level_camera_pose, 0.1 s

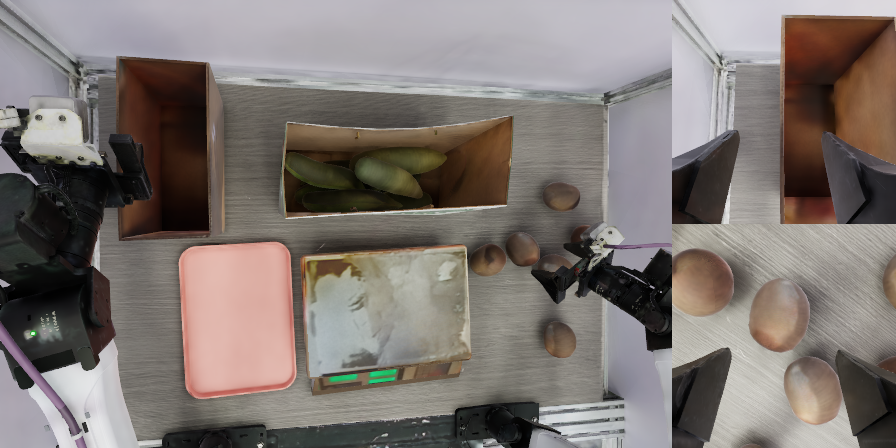R 574 745 -82, -38 79 48, 81 3 59, 87. L -205 573 94, 0 52 85, 100 0 0, 70. Camera 852, 17 99 -1, 99 -17 0
R644686230462579548581503559087 L449643274500552585600500500070

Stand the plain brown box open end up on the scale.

R641685231457575550577502564088 L448644273499553585600499501070
